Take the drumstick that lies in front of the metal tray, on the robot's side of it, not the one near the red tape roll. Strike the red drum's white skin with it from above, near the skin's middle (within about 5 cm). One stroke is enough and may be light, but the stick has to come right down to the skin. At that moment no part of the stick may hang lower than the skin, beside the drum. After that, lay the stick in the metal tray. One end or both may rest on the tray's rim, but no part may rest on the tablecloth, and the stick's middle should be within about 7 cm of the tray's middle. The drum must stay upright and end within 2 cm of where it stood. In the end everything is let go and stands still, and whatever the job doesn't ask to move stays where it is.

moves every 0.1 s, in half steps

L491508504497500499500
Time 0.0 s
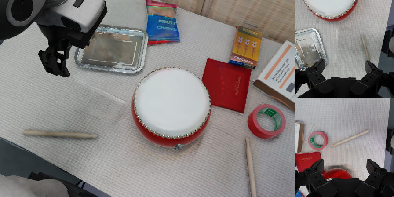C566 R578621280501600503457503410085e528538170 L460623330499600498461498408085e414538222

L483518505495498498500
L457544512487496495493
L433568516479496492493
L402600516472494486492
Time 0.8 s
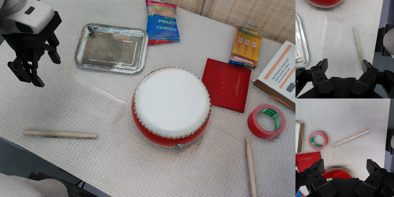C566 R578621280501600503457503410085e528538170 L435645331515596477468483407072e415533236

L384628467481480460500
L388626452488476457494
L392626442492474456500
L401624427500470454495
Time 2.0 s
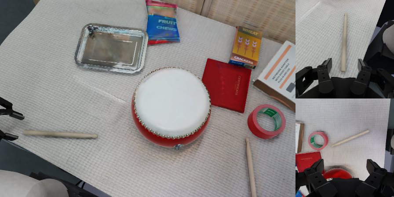C566 R578621280501600503457503410085e528538170 L405681307565576490494492400055e413533269

L496508500
L494506502
L496506502
L496506500
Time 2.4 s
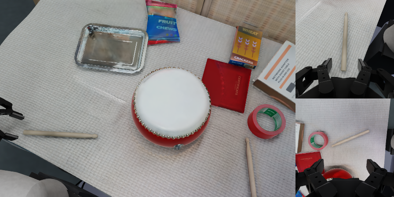C566 R578621280501600503457503410085e528538170 L404682307565576491495493400055e414533271

L497504499
L497504499
hold
hold
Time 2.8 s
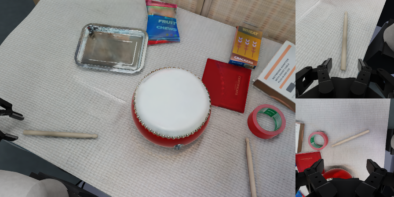C566 R578621280501600503457503410085e528538170 L404682307565576491495493400055e414533272

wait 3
L507502501
L514506503
L534520503500502500493
L553534501501504502493
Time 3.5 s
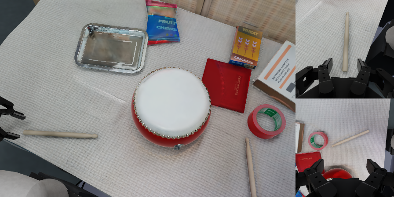C566 R578621280501600503457503410085e528538170 L406683308565575492495494400050e415533273

L563550495499504503491
L567560489496506502500
L552554484496504502492
L534546483494504502500
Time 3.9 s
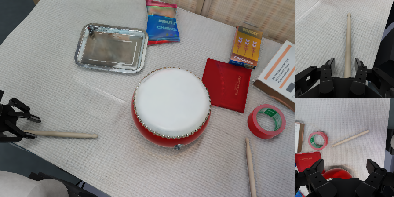C566 R578621280501600503457503410085e528538170 L415690309565575492495494400041e418535281

L516530487497504503500
L507516491
L503506497
hold
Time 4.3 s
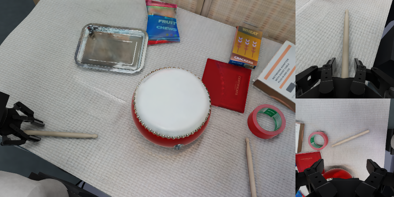C566 R578621280501600503457503410085e528538170 L416693307565576491494493400040e419537286

L504500500
L504500500
L504500500
L506500499
L504500500
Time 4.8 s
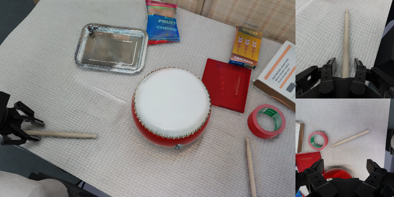C566 R578621280501600503457503410085e528538170 L416693307564576490493493400040e419537286

L504500498
hold
hold
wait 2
L500498500500500500460
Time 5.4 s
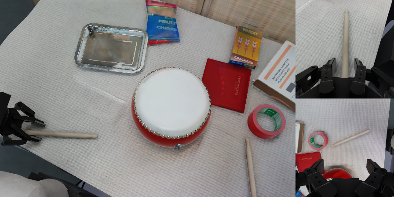C566 R578621280501600503457503410085e528538170 L416693307564576490493493400038e420537286

L500496500500500500460
L502498499500500500464
L501498497497500499472
L501498497497500499481
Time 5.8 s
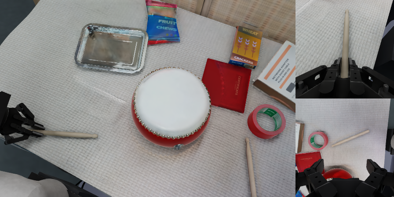C566 R578621280501600503457503410085e528538170 L416693307564576491493494400015e420537286

L501498497497500499485
L504486498497500499486
L507474501497500499486
L517436508
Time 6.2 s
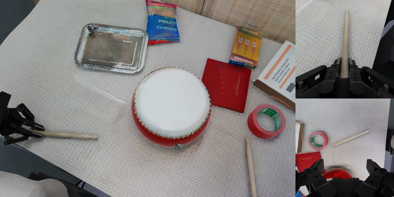C566 R578621280501600503457503410085e528538170 L417692307564576489492492401015e419536282

L525402518500498500490
L544362531505496502490
L562334543512492502490
L585320546514490503490
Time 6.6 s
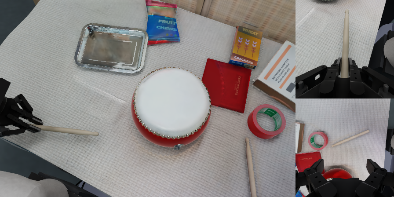C566 R578621280501600503457503410085e528538170 L421677309561577484490487401015e414532256

L599310549517492504490
L610318544517494508490
L618334532512496512490
L629362521509496516490
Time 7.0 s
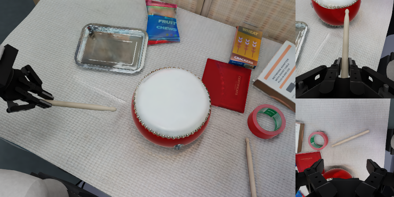C566 R578621280501600503457503410085e528538170 L437653318558581491492495400015e414538223

L638382517506498519490
L655404517504498520490
L665420519504498520490
L655442523504498520490
